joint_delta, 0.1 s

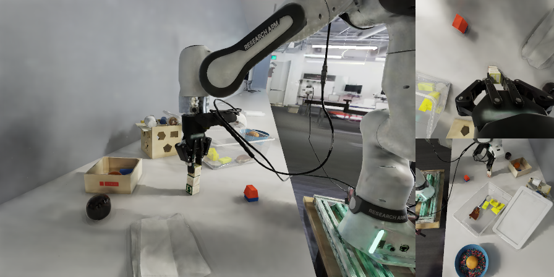R joints 4 7 3 -124 2 128 31, 527 71 85, -8 4 -100, 42 91 0, 30. Camera 357 616 358, 23 -93 -29, -96 -27 8

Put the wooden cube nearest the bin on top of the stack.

R501504501504501500516470
